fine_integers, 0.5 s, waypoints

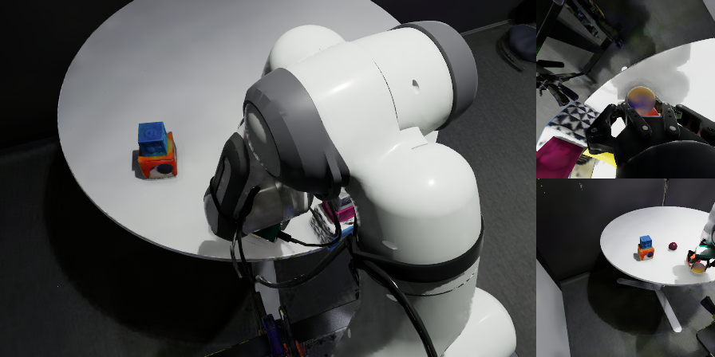R 417 44 29, -1 1 -100, 73 69 0, 56. Camera -75 213 1025, 50 -19 -84, -35 -94 0
41745,4379,2941,-12371,-28765,-91,5635

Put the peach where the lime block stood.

41719,4365,3426,-12375,-28799,-120,1641
